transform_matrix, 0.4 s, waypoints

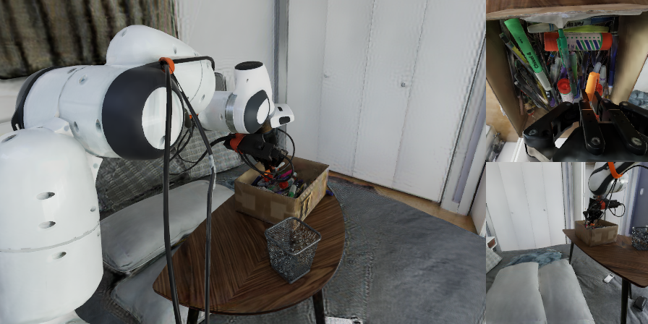R 687 107 111, 30 0 -95, -1 100 0, 13. Camera -56 -337 581, 72 53 -46, 58 -81 -3
matrix: -0.955 -0.012 0.298 0.687 -0.013 1.000 -0.001 0.107 -0.298 -0.005 -0.955 0.111; gripper: 0.013

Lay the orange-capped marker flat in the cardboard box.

matrix: -0.949 -0.019 0.315 0.700 -0.019 1.000 0.004 0.107 -0.315 -0.002 -0.949 0.093; gripper: 0.000
